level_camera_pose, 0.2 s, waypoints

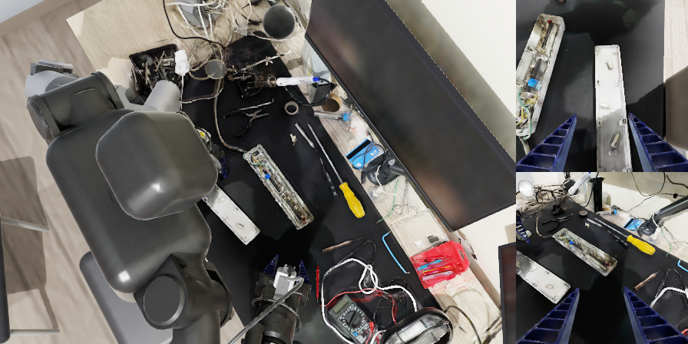R 76 1314 111, 20 50 84, 97 0 -23, 58. L -115 1390 319, 45 73 -52, -74 -3 -68, 69. Camera 1471, 0 97 25, 100 0 0
R519829278520550584597500477058 L471848330545573448426497432069

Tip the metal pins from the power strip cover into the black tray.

R519829278520550584597500477059 L474847331546574451428499431069
